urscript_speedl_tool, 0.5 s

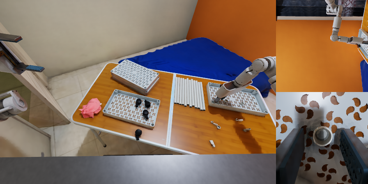R 536 640 466, 3 99 15, 95 -8 30, 32. L -330 206 312, 98 1 -20, -1 100 0, 94. Base. Camera 668, 0 77 64, 100 0 0

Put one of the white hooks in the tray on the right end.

speedl(in_tool([0.023, 0.011, -0.140, -0.01, 0.01, -0.01]), a=5) # right
rq_move(131) # right
speedl(in_tool([0.000, 0.000, 0.000, 0.00, 0.00, 0.00]), a=5) # left
rq_move(0) # left
set_base([0.000, 0.000, -0.002])
